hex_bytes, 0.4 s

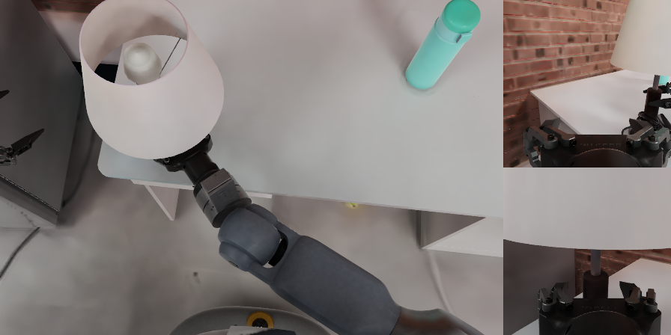R -166 850 373, -56 19 81, 82 0 57, 75. L -390 813 361, 69 26 67, 70 -1 -72, 100. Camera 967, 0 95 30, 100 0 0

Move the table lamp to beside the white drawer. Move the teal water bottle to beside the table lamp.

8027F977D81C8017FC43680080080080080080007C
